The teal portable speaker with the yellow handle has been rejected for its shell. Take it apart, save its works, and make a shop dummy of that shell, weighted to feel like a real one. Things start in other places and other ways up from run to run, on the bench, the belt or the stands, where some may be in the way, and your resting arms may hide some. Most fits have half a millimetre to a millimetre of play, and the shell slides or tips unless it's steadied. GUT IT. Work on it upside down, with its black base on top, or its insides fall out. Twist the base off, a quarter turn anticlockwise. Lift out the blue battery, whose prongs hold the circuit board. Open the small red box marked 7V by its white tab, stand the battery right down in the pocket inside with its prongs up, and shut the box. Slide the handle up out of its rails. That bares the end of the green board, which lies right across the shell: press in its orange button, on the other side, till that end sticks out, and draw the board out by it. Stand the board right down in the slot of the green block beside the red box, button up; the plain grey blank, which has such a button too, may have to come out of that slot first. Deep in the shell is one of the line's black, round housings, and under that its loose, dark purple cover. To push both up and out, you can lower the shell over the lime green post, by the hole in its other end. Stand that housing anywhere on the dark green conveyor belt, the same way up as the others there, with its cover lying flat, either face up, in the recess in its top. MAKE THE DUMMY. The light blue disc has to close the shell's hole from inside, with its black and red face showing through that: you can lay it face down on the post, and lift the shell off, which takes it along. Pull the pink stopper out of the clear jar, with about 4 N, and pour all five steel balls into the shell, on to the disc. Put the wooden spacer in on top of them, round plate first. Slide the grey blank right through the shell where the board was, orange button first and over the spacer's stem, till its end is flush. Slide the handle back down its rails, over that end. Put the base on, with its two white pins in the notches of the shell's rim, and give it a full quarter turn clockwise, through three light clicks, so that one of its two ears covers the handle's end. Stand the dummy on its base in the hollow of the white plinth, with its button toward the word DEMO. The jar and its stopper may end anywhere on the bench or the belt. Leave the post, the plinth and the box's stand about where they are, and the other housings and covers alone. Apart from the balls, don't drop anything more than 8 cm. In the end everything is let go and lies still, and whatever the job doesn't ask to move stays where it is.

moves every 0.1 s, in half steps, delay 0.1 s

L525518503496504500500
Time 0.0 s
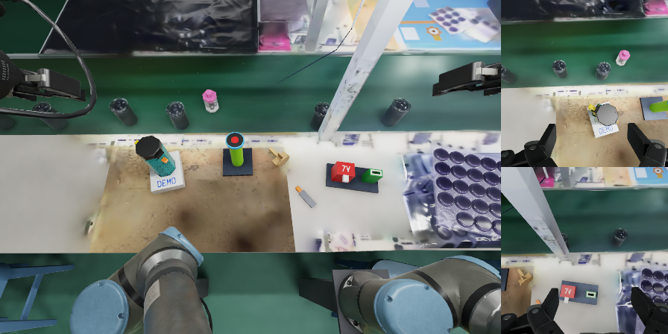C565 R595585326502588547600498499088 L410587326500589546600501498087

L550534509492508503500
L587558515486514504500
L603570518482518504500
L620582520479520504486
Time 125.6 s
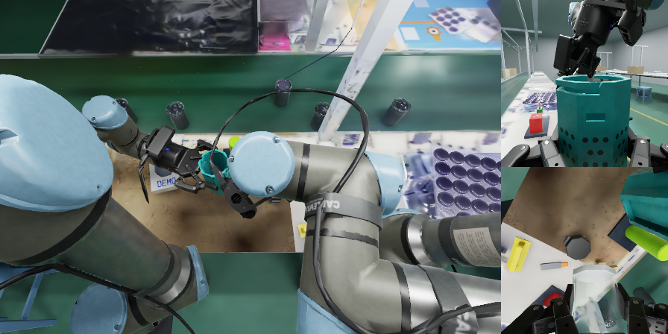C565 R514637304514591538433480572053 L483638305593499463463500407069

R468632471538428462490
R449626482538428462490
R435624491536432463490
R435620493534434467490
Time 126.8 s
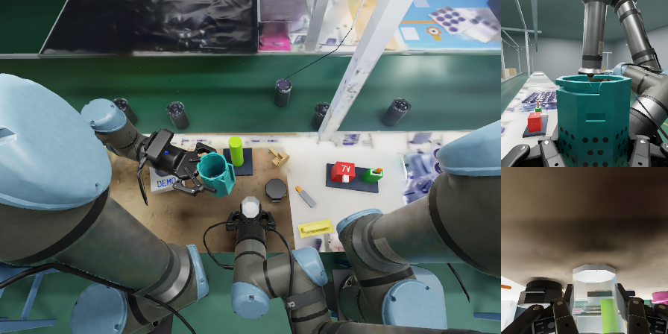C565 R499681298500565576400499500053 L482638304593499463463500407069

R503500501500500500519
R500500500500500500515
hold
hold
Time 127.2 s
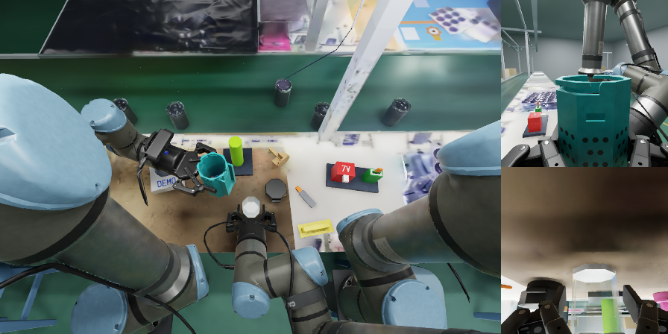C565 R499682298500564576400500500072 L482638304593499463463500407069

hold
hold
hold
hold
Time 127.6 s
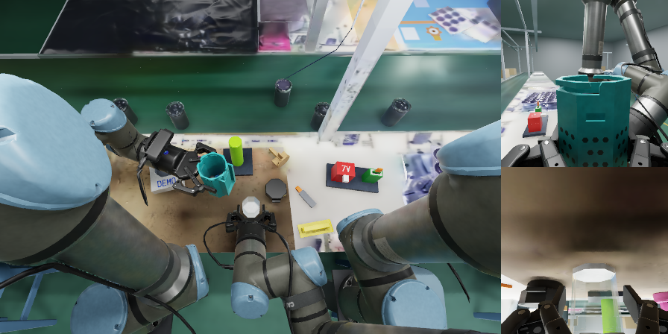C565 R499681298500564577400501500072 L482638304593499463463500407069

hold
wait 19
R499486484
R499472468
R497460453
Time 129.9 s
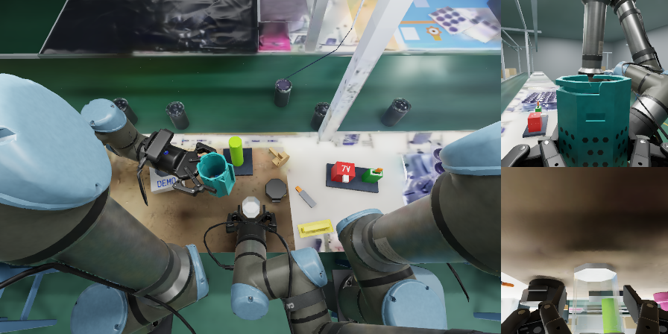C565 R499680297501564577400501500072 L482638304593499463463500407069

R498458452
R505448466494498501500
R510436482487496501500
R522410517473492498500
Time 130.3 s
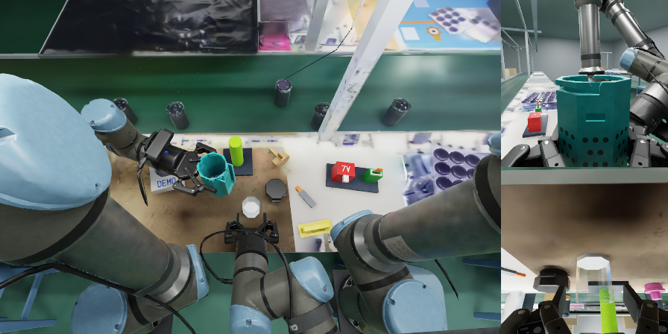C565 R500672290500566575400501499072 L482638304593499463463500407069

R531390539462488495500
R540376565451486493500
R541376571448484492500
R540392588438480487460
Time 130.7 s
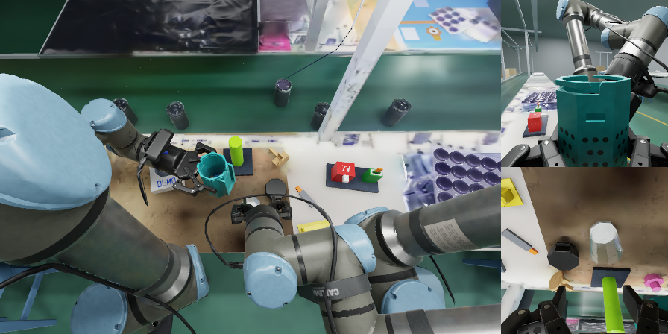C565 R506652297498582557400503491072 L482638304593499463463500407069

R541406600428478483460
R534448608420476477460
R529476607415476473476
R518520602414476468493
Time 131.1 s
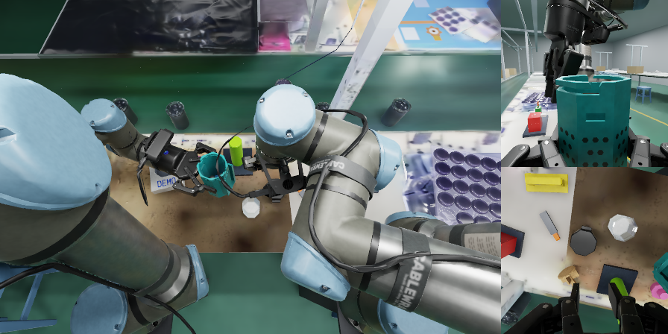C565 R512637315504599514404508475036 L482638304593499463463500407069

R512540599416478467500
R505572596417478464500
R500586594419478463500
R496606592420478462500
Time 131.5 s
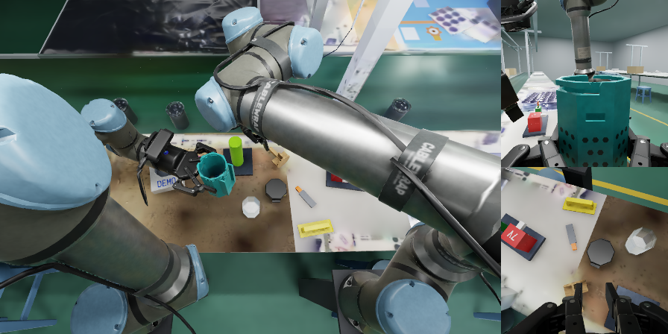C565 R514646333527589463411509456032 L482638304593499463463500407069

R493616587423478463500
R491614576431480465500
R492606566439482470500
R491586550455486476500
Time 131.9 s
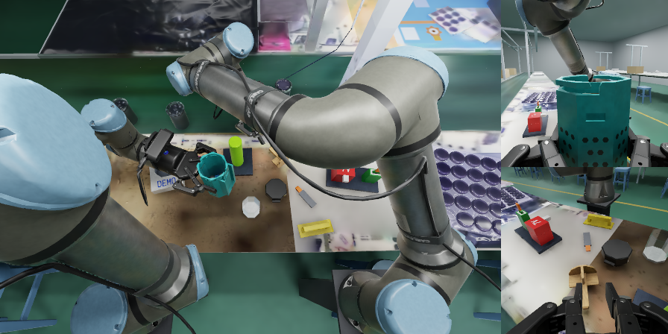C565 R513666348552554434419505441032 L482638304593499463463500407069

R493574542462490481500
R496540524481494488500
R499518510491498496500
hold
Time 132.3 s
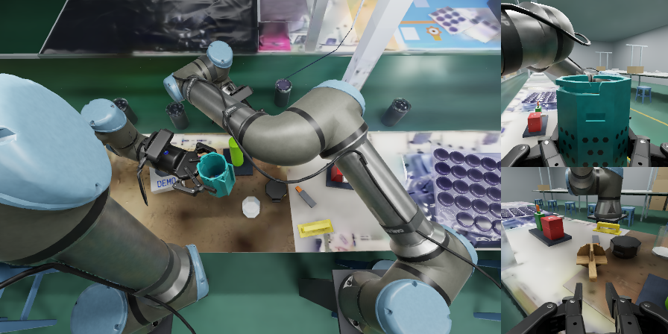C565 R512677355561534428423500436032 L482638304593499463463500407069

hold
hold
hold
hold
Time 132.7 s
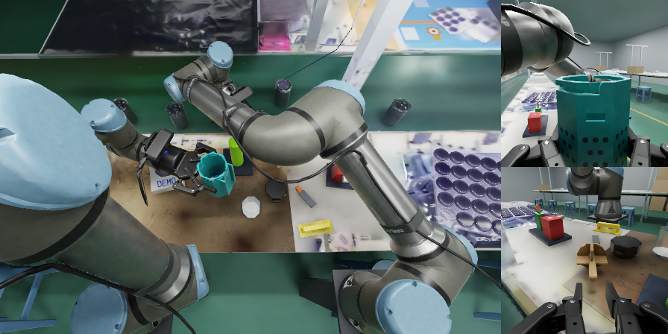C565 R512677355561534428423500436032 L482638304593499463463500407069

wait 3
R514506482
R527514464500504500500
R532516457
R529516463
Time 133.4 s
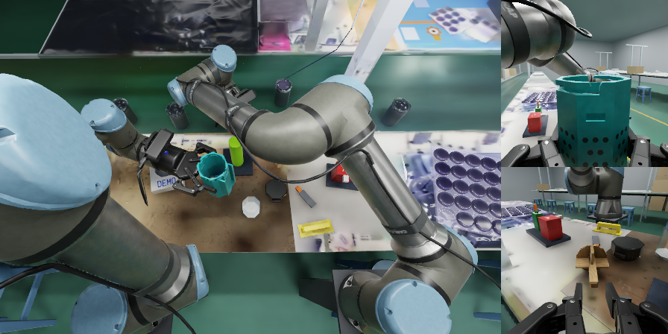C565 R514678352560534427423500436032 L482638304593499463463500407069

R517508478
R506502491
R498500501502500499468
R498500501502500499468
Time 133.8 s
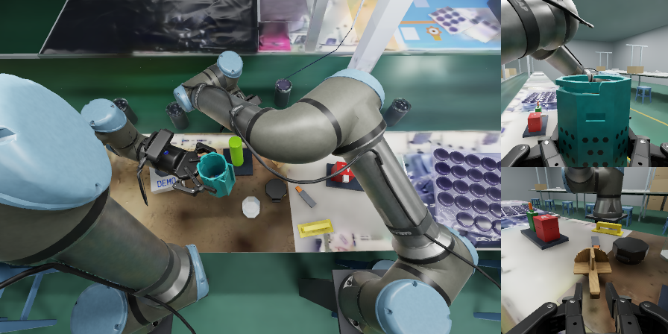C565 R518680347559534427422500437032 L482638304593499463463500407069

R500502500500500500468
R499500498500498500485
R499500498500500500488
R500500500500500500488
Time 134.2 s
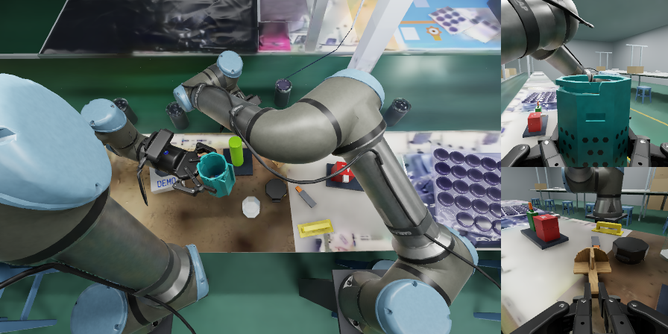C565 R518680347559534427422500437012 L482638304593499463463500407069

R498500501500500500488
hold
hold
hold
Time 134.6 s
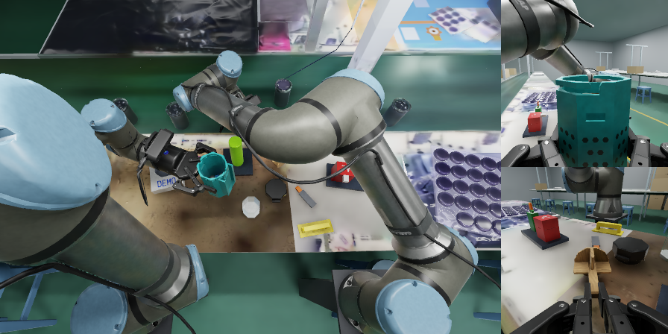C565 R518680347559534427422500437012 L482638304593499463463500407069

hold
R500486500
R500472500
R494434494506500506490
R486408490512500509490
R476378480522500517490
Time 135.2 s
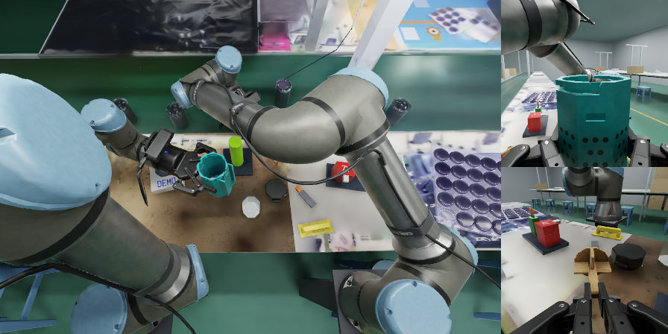C565 R517673347559536428422500437012 L482638304593499463463500407069

R468370475527500521490
R463360471533500527490
R460362470534502528490
R460364466535502530490
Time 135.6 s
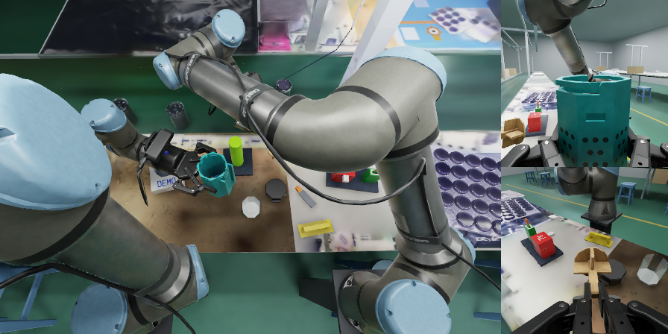C565 R511649342553556436422501437012 L482638304593499463463500407069

R459364464537500529490
R457366461541500531490
R453368458542500533490
R448374450545500538490
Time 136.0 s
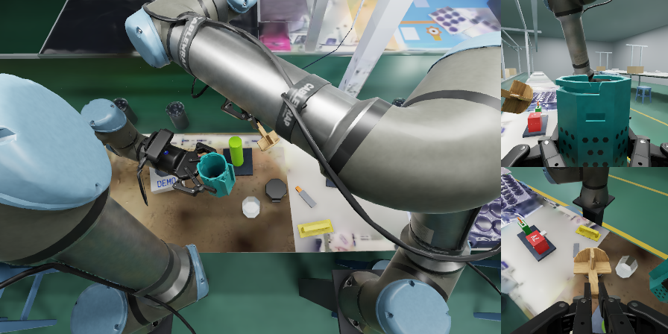C565 R503625336539578452422501438012 L482638304593499463463500407069

R445376445548500539490
R438394435555502543490
R434408428559502546490
R431446418561500549490
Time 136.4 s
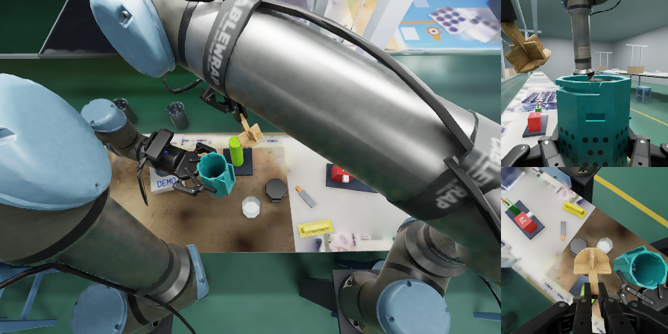C565 R492604325516597480421500438012 L482638304593499463463500407069

R430470414561500549490
R439498420556500545490
R445508430548502539490
R466524457529500524490
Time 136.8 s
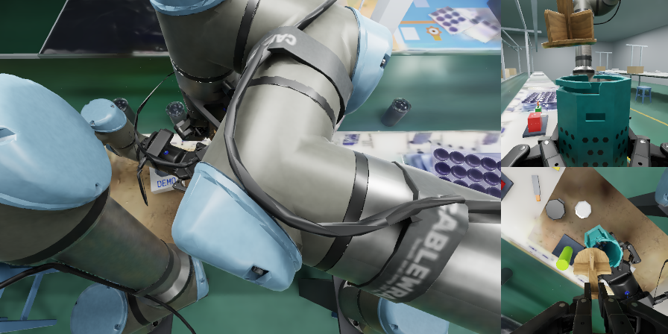C565 R480600311486598518421500438012 L482638304593499463463500407069

R483530476516500514490
R497522495
R501508497
hold
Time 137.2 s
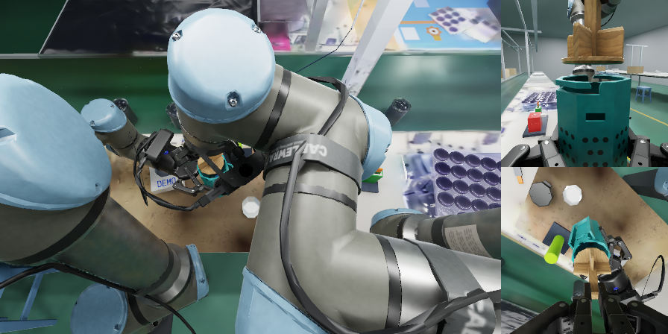C565 R476604306478594527421500438012 L482638304593499463463500407069

hold
R500508500499502498490
R500518500495502496490
R500526500
R501526502
R501532502
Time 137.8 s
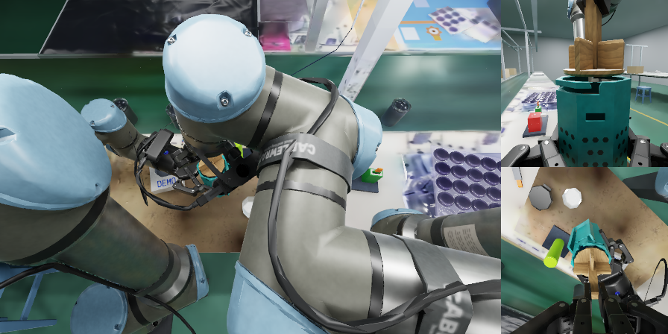C565 R476607306480595526421500439012 L482638304593499463463500407069

R501540502
R502552499
R502560499
R502566499
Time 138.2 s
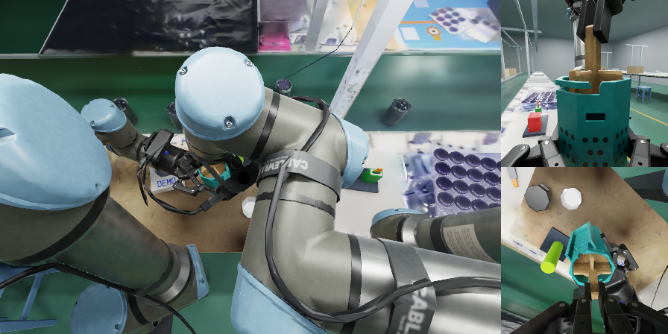C565 R476615306480594526421500439012 L482638304593499463463500407069

R500566500
R500558500
R500552500
R500530500
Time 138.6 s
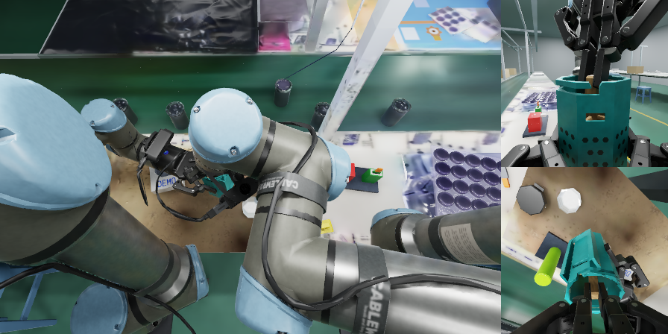C565 R476626306480595526421500439012 L482638304593499463463500407069

R500514500
R500500500500500500514
R500500500500500500508
R500500500500500500508
